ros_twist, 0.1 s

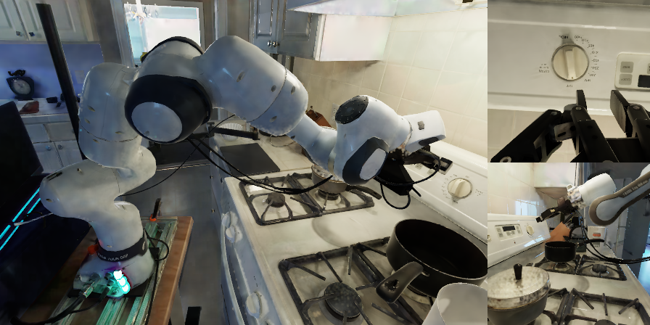R 834 30 241, 85 20 -48, -27 96 -8, 31. Camera 322 -502 532, 2 88 -47, 100 -2 1

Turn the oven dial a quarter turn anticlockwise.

twist: {linear: {x: 0.006, y: -0.027, z: 0.006}, angular: {x: -0.01, y: -0.02, z: 0.02}}
gripper: {position: 0.032}
